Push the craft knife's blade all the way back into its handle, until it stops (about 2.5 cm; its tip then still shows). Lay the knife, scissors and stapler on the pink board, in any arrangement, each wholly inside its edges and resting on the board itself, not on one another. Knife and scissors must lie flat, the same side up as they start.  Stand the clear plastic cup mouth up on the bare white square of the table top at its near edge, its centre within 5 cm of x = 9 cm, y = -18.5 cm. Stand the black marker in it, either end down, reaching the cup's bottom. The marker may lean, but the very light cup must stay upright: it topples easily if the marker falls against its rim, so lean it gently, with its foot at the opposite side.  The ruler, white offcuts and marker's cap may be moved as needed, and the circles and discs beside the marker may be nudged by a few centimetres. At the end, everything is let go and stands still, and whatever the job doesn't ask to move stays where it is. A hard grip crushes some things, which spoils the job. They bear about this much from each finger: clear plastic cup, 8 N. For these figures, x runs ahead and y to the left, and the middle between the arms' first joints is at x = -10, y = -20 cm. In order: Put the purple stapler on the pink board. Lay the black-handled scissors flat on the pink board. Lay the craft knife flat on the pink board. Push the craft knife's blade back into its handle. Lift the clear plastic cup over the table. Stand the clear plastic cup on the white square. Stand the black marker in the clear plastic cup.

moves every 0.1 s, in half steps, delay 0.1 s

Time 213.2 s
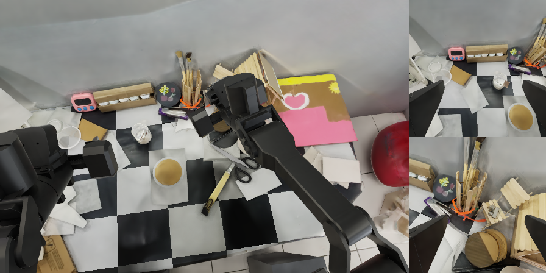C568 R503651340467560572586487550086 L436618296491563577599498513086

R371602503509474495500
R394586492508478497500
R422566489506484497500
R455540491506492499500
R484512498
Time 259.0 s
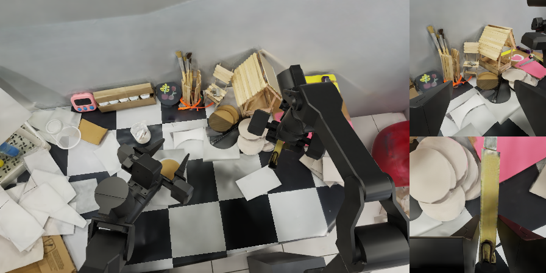C568 R551668313500600500588500453015 L483646303552521583585500447067

R560518533500570502490
R560518529500568502490
R559518523500564502490
R557516521500558502490
R553514520500554502490
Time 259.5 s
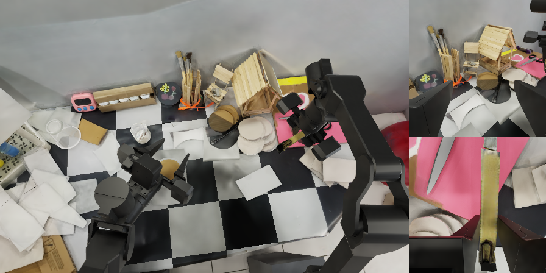C568 R566673320500600500547500412015 L483646303552521583585500447067

R548514516500550502490
R542514511500542502490
R537512508500536502490
R529508507500528500490
R521506506500522500490
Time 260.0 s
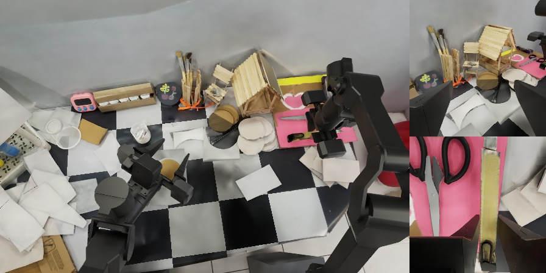C568 R577676323500600500511500401015 L483646303552521583585500447067

R513504505500512500490
R506502501
hold
hold
hold
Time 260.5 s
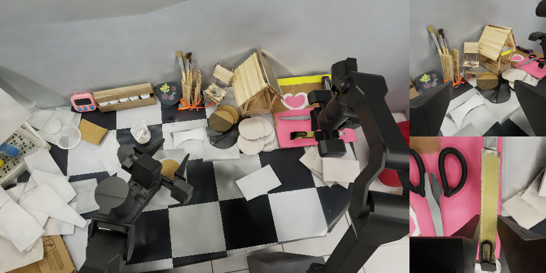C568 R579677324500600499504499400015 L483646303552521583585500447067

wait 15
R498506500
R500508502
R500514502
R500518502
R500520500
R500520500
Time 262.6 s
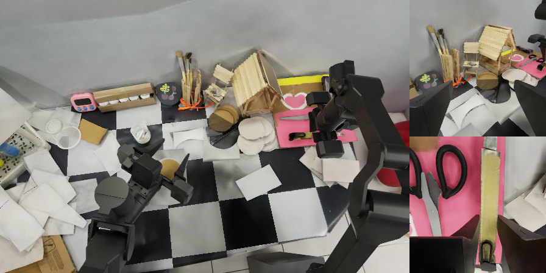C568 R578680324500600500504500400015 L483646303552521583585500447067

R500518500
R500514502
R500508500
hold
R500500500500500500514
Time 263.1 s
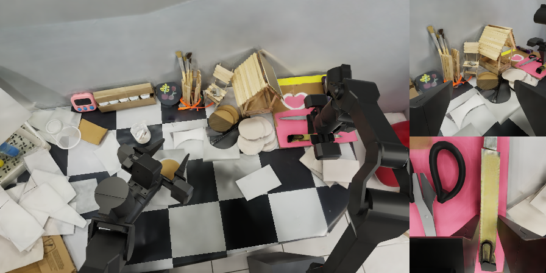C568 R578683324500600499504499400015 L483646303552521583585500447067

R500498502500500500514
R500500500500500500513
hold
hold
hold
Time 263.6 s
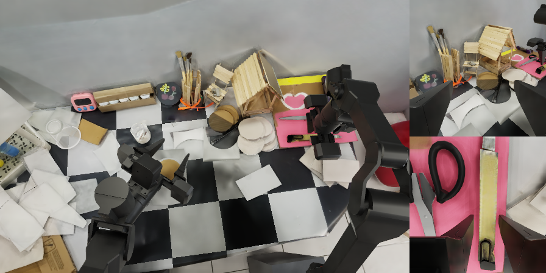C568 R578683324500600499504499400027 L483646303552521583585500447067

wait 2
R500486500
R500472500
R474444503506488499540
R451426508512478497540
R433412510516470496540
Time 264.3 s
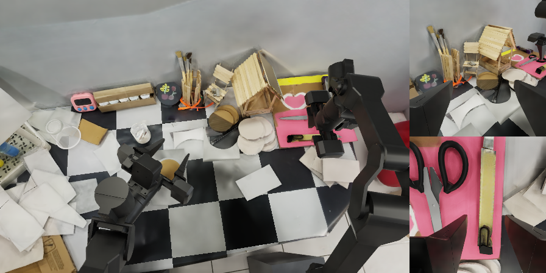C568 R576676325500600502508502400052 L483646303552521583585500447067

R429408510518466496523
R429406510516466496510
R429406510516466496500
R427406511516466496500
R427406511518466496500
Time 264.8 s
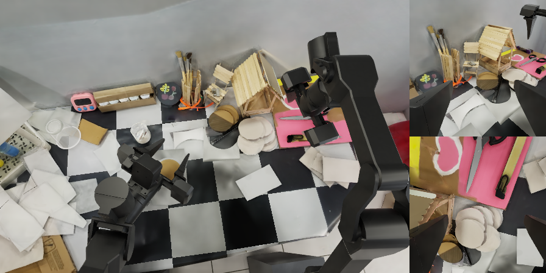C568 R556651328500598517540516410084 L483646303552521583585500447067

R435416510516470496500
R445426509514474496500
R470460506508484497500
R490488501
hold
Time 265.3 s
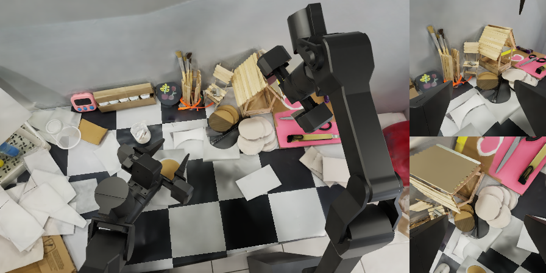C568 R545636330498596527556523420084 L483646303552521583585500447067

hold
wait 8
L481504512500492500500
L427516547498470500500
L353532582494440501500
L285546592492418499500
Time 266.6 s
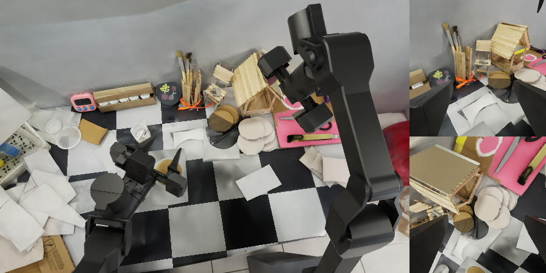C568 R545637330499596526556522420084 L473648309540522589591500459067

L237558575492406499500
L219564541494404499500
L237562505496410498500
L286554479496426498500
L366536476498454498500
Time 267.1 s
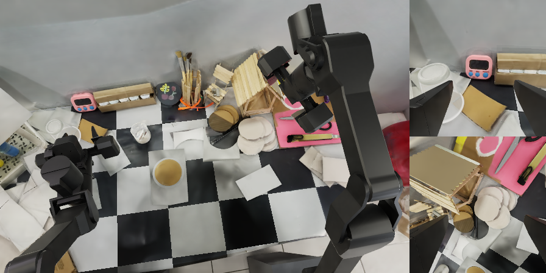C568 R545637330499596526556522420084 L406664319461529588592500540067

L446514488500482498500
L492504499
hold
hold
hold
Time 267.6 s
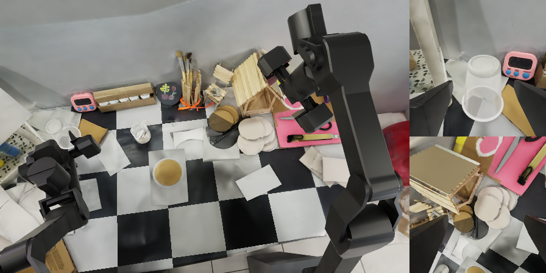C568 R545637330499596526556522420084 L399666318455529584588499547067

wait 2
L499502506
L495502513
L492504519
L492506519
L492506519
L492508519
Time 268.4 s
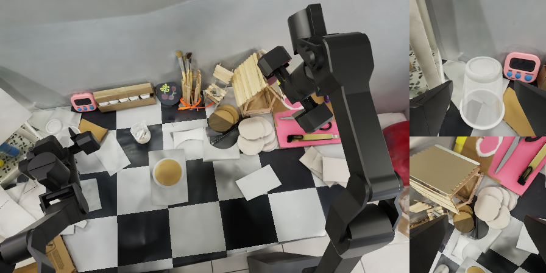C568 R545637330499596526556522420084 L398667321455529584588499547067

L490506519
L490506519
L490504521
L490506519
L495502511
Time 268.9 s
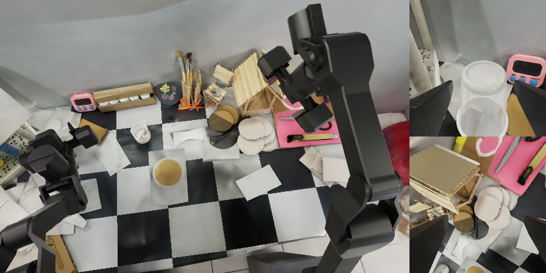C568 R545637330499596526556522420084 L395669326455529584588499547067

L495504509
L493504511
L497502508
hold
L500500502500500500486
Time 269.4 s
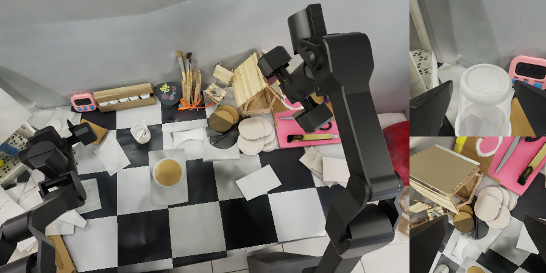C568 R545637330499596526556522420084 L394670328455529584588499547067

L498500500500500502486
L500498500500500502495
hold
hold
hold
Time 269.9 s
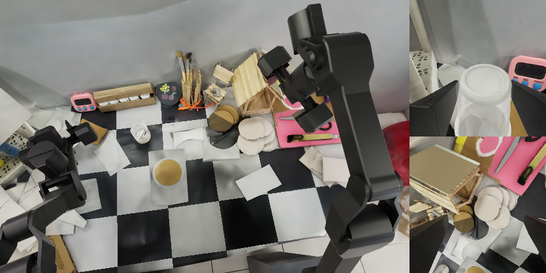C568 R545637330499596526556522420084 L394670328455529585588499547055

L502488498
L501476494
L507468487
L508464485
L507476489
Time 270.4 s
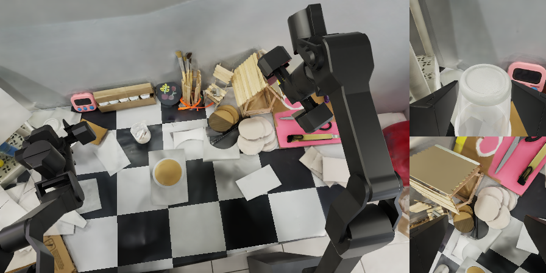C568 R545637330499596526556522420084 L395665327455529585588499547055

L502492496
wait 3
L502502500
L504500502498504502500
L510498501497506506500
L518496502495508513500
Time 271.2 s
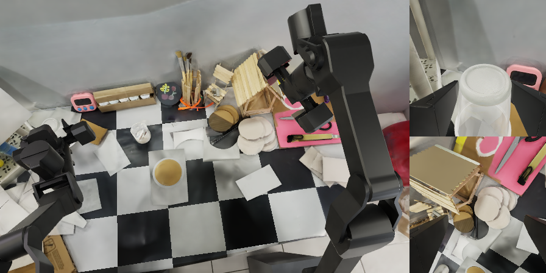C568 R545637330499596526556522420084 L396663326456529585589501545055

L525494503494510515500
L527492503492512519500
L530492502493514523500
L536492502491514527500
L540488501491516529500
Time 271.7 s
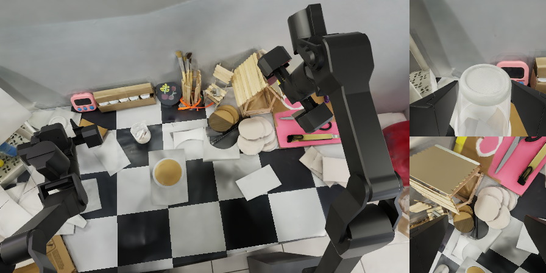C568 R545637330499596526556522420084 L402661327460527588592517536055

L546486501490520531500
L548486500490520535500
L552486500491522539500
L554486498491522543500
L558486497491524543500
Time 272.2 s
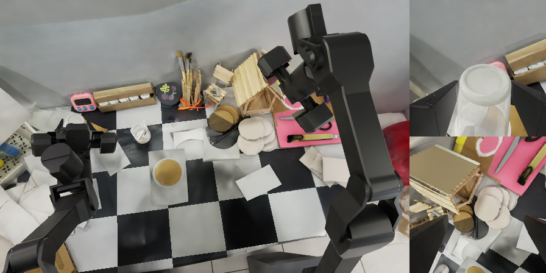C568 R545637330499596526556522420084 L414658327469524592587547517055

L560484495491524545500
L562484493492524549500
L563486490492524551500
L565486488494526553500
L565484486496526553500
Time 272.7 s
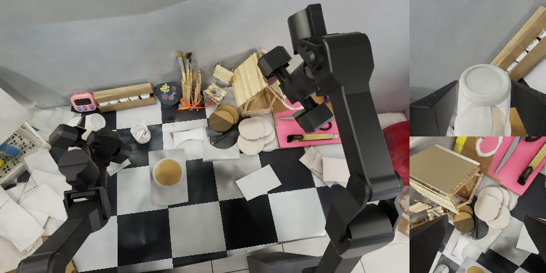C568 R545637330499596526556522420084 L429654325480520596562579496055

L565484486498526555500
L564484482499524557500
L564486480501524556500
L564486478501524556500
L564486476503524556500
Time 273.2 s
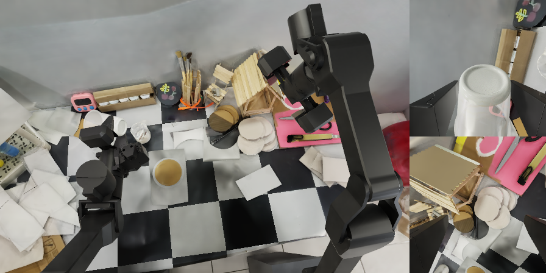C568 R545637330499596526556522420084 L445650321495516599516598485055

L563486474505524556500
L561488473509524557500
L557488471511522557500
L557488469511520555500
L555488469510520553500
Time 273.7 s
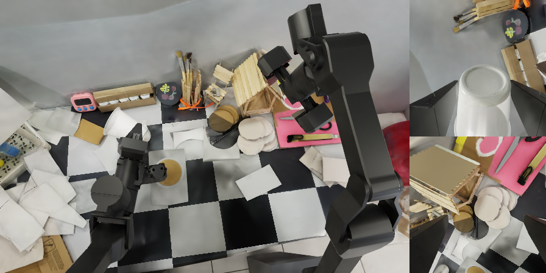C568 R545637330499596526556522420084 L460647315510511599466594493055

L553490468512520553500
L549490468514520551500
L547490468516518548500
L543490469516516546500
L540492467516516546500
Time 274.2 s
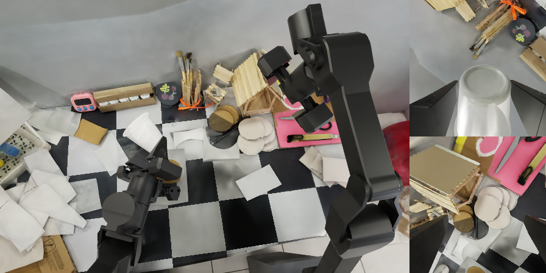C568 R545637330499596526556522420084 L472644307523507597430570512055

L538492467517514542500
L537494469517514540500
L533494472516512536500
L527494473516512532500
L525496473516510530500
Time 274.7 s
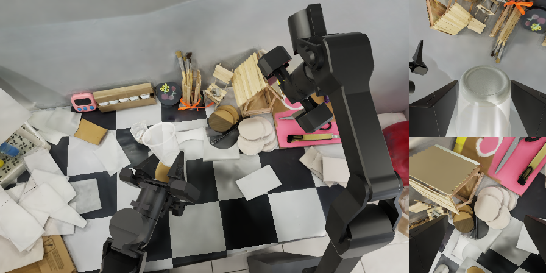C568 R545637330499596526556522420084 L481642300534503594413539530055

L521496477515508528500
L522496479513508525500
L516496482511506521500
L514498484510506517500
L511500487508504513500
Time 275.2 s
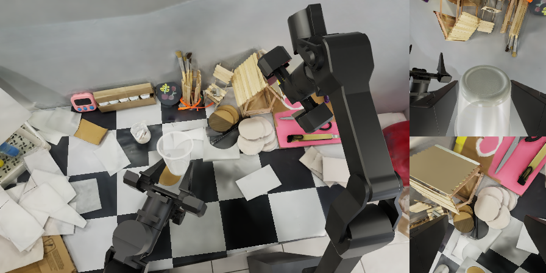C568 R545637330499596526556522420084 L486642294541501591410514540055

L507500491505502509500
L505500495503502506500
hold
hold
hold
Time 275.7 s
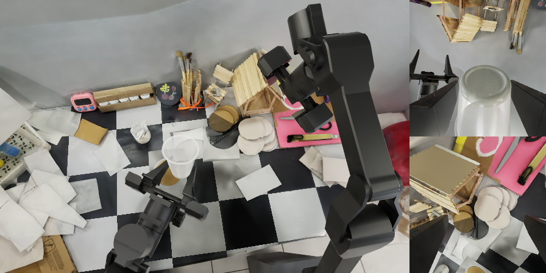C568 R545637330499596526556522420084 L488641293542500591410509542055

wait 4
R490496499502496500500
R467488492506480499500
R431478480514458496500
R399466464523438493500
R379462448531426490500
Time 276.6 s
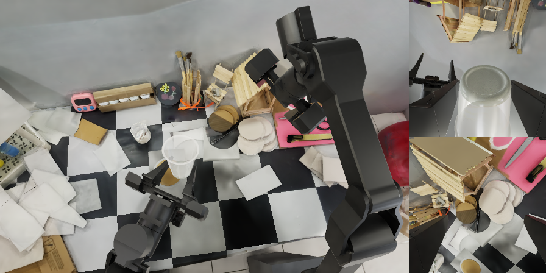C568 R536634327495595532570526434084 L488641293542500591410509542055

R373458430535418490500
R373458414539412489500
R380464402541412491500
R395468396541418493500
R411474398539426493500
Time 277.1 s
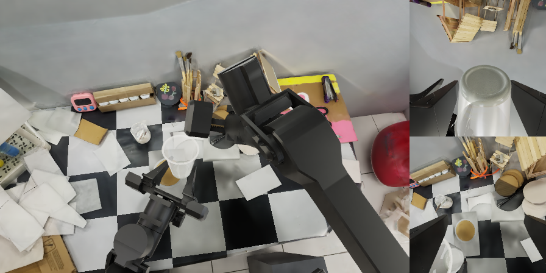C568 R505624308470582549595530508084 L488641293542500591410509542055

R433478409536438496500
R453488427528454497500
R474492455518472498500
R492498481508490499500
hold
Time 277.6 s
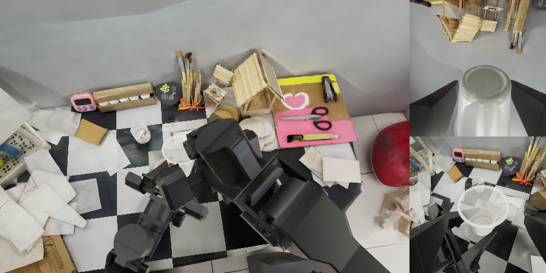C568 R492620290450571550582521553084 L488641293542500591410509542055

hold
hold
hold
R496504504
R493508507
R489514511
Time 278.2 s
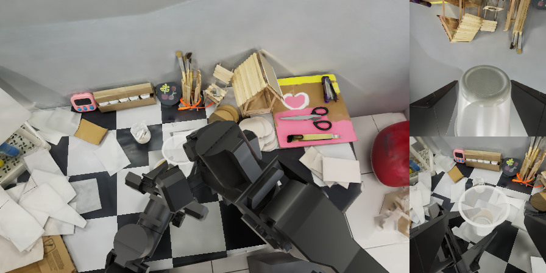C568 R492620290450571550582521553084 L488641293542500591410509542055

R488516514
R486516514
R487514512
R491510509500498500500
R493510507
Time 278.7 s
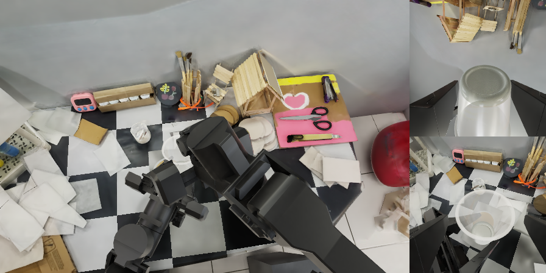C568 R489623293450571550582521553084 L488641293542500591410509542055

R493510509
R493512509
R495506505
R496506502
R495510505
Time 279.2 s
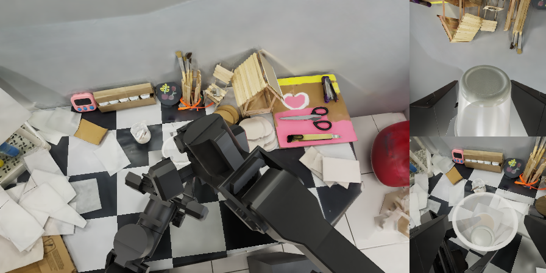C568 R488625295450570550582521553084 L488641293542500591410509542055

R495510507
R495508507
R496506502
R496506502
R496508504
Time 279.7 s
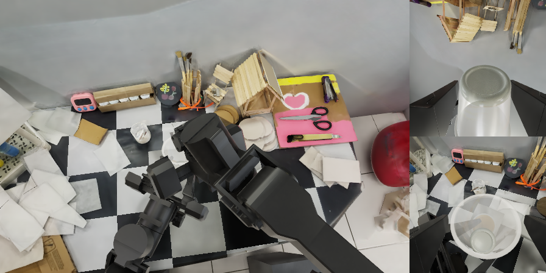C568 R487627296450570550582521553084 L488641293542500591410509542055

R495508507
R495508505
R496508504
R496508504
R495506505
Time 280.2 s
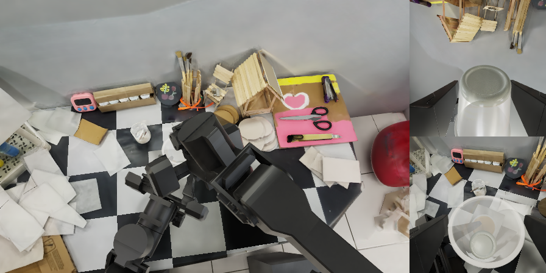C568 R486628297450570550582521553084 L488641293542500591410509542055

R495508505
R496506504
R498504502
hold
R498502500500500500488
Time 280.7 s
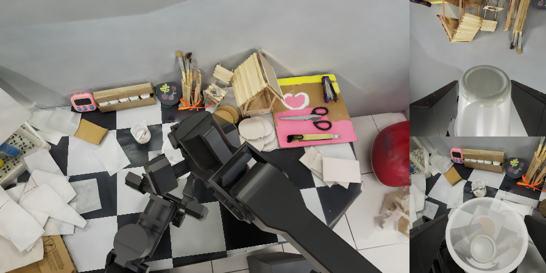C568 R485629298450571550582521553084 L488641293542500591410509542055

R498502500500500500488
R500502500500500498495
hold
hold
hold
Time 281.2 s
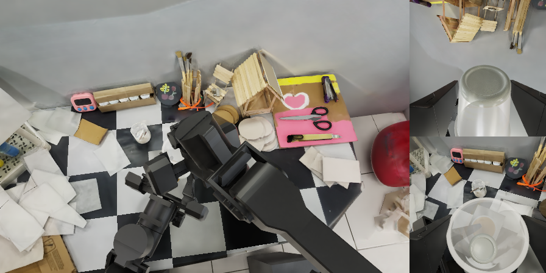C568 R485629298450571550582521553073 L488641293542500591410509542055

hold
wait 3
L500500498500500500513
L500500500500500500513
L500500500500500500507
hold
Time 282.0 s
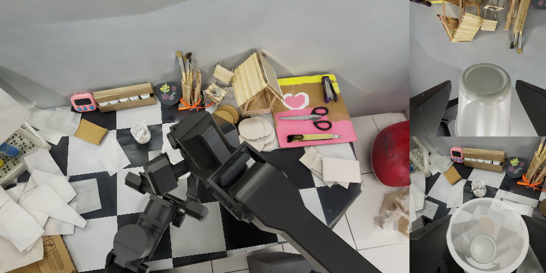C568 R485629298450571550582520553073 L488641293542500591410509542069

hold
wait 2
R500490504
R501480506
R501476506
R503478506
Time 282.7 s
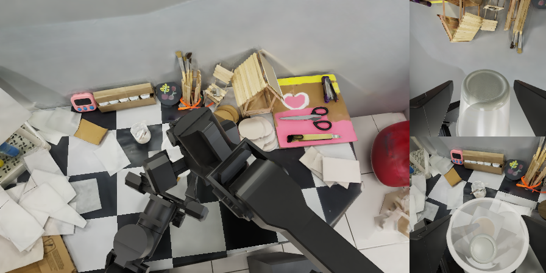C568 R485626299450571550583520553073 L488641293542500591410509542067

R501480506
R503482506
R500482504
R500486504
R500486504
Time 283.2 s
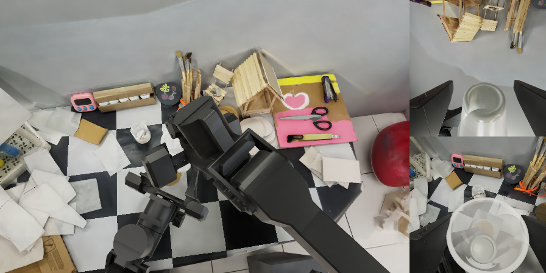C568 R485622300450571550582520553073 L488641293542500591410509542067

R502488504
R500490504
R500490504
R500490502
R500490502
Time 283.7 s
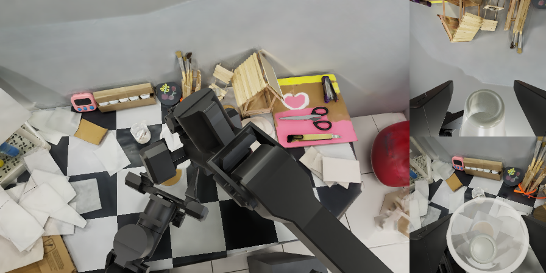C568 R485619301450571550582520553073 L488641293542500591410509542067

R500490502
R500492504
R500492502
R500492504
R502490502
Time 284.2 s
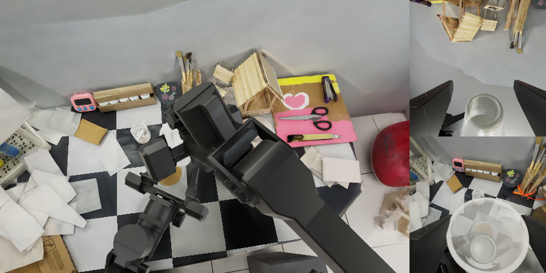C568 R485618302450571550582520553073 L488641293542500591410509542067

R500490502
R500492502
R500496502
hold
hold
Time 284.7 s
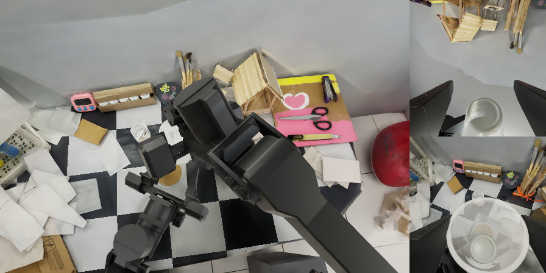C568 R485616302450571550582520553073 L488641293542500591410509542067

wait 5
L487500506500496500500
L448500522500484500500
L400500538500468500500
L358500543500456500500
L335500536500448500500
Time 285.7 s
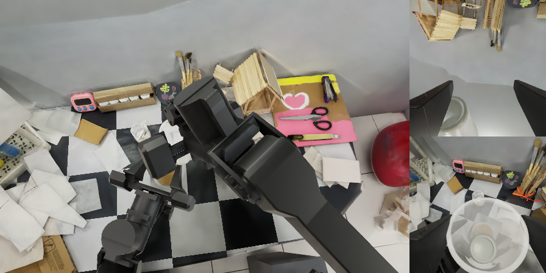C568 R485616302450571550582520553073 L474641298528500596405509528067

L327500522500448500500
L340500507500452500500
L367500496500460500500
L419500494500474500500
L467500496500490500500
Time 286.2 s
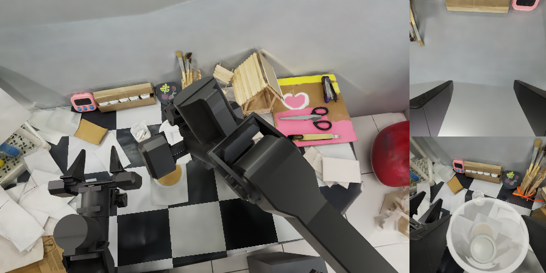C568 R485616302450571550582520553073 L437641301489500599401509489067

L494500499
hold
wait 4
R500502498
R497504494502498500500
R493516489504494500500
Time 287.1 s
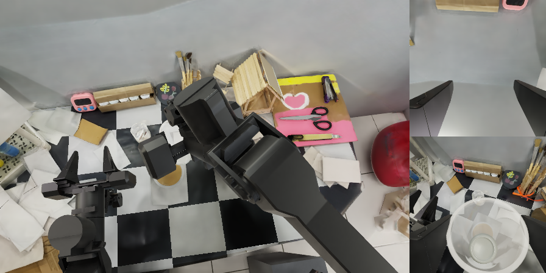C568 R485616302450571550582520553073 L434641301487500599401509487067

R490522483506490501500
R489532477508488501500
R489538471508488499500
R490544463510486499500
R491550459510486501500
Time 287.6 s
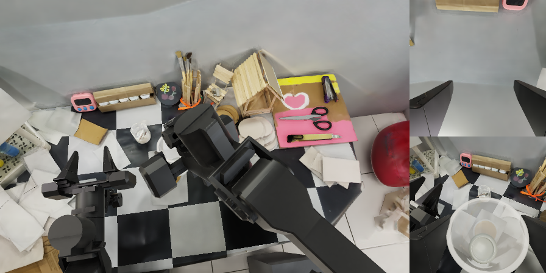C568 R482625295445568549576517563073 L434641301487500599401509487067

R493558455512484501500
R496562452512484499500
R502566449512482499500
R506566447512482501500
R510568446512484501500
